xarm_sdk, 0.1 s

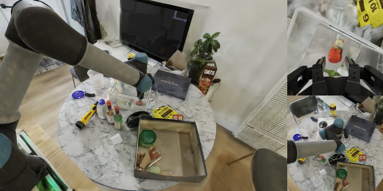R 667 -64 76, -6 -3 -100, -64 -76 6, 43. Camera 122 -470 729, 60 41 -68, 60 -80 4
arm.set_servo_cartesian([667.3, -63.9, 75.5, 176.7, 1.3, -40.1])
arm.set_gripper_position(428)

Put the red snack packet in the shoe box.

arm.set_servo_cartesian([664.6, -60.9, 51.1, 173.5, -3.7, -38.5])
arm.set_gripper_position(427)
